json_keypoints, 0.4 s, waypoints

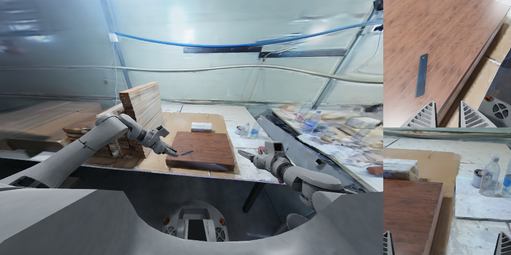R 227 -307 200, 90 0 -44, 1 -100 3, 119. L 256 129 148, 29 -57 -77, -89 -47 0, 27. Base. Camera -234 27 631, 86 0 -51, 1 -100 0
{"right": {"points": [119.4, -306.8, 252.7, 226.2, -237.5, 197.9, 227.9, -376.5, 201.8]}, "left": {"points": [220.9, 197.4, 240.7, 235.6, 118.6, 148.4, 276.8, 140.3, 148.2]}, "base": [0.0, 0.0, 0.000]}

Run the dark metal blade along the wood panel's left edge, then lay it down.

{"right": {"points": [119.4, -306.8, 252.8, 226.2, -237.5, 197.8, 227.9, -376.5, 201.8]}, "left": {"points": [220.9, 197.1, 240.9, 235.7, 118.6, 148.4, 276.8, 140.3, 148.3]}, "base": [19.3, 0.4, 0.005]}
